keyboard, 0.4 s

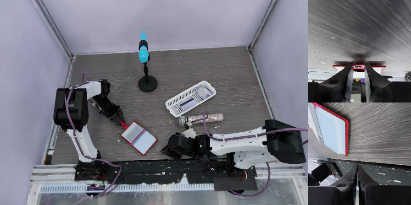R -1 899 275, -50 77 40, 65 64 -40, 0. L -219 935 435, 29 93 -24, 65 -1 76, 19. Camera 953, -4 86 51, 100 5 0

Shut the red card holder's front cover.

R> a6 f29 s1 i1 j1 L> r4 k2 l1 x19
